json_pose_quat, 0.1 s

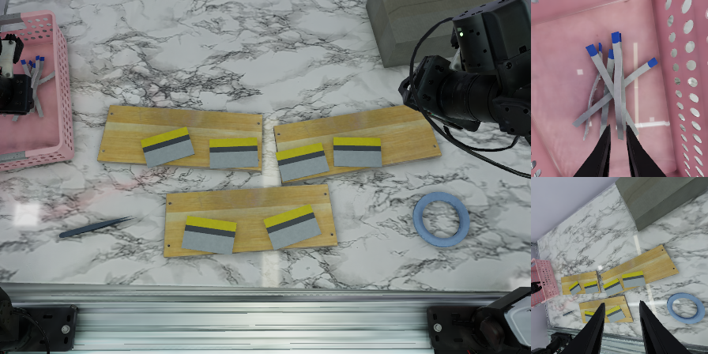R 323 -236 252, 48 23 -84, -23 -90 -38, 42. L 413 440 33, 25 -2 -97, -3 -100 1, 21. Camera 8 -10 849, 30 -1 -95, 0 -100 1
{"right": {"position": [0.323, -0.236, 0.252], "rotation": [0.160, -0.947, 0.158, -0.229], "gripper": 0.042}, "left": {"position": [0.413, 0.440, 0.033], "rotation": [0.006, 0.992, -0.014, 0.128], "gripper": 0.021}}

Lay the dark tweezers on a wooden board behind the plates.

{"left": {"position": [0.413, 0.435, 0.109], "rotation": [0.005, 0.989, -0.035, 0.145], "gripper": 0.022}}
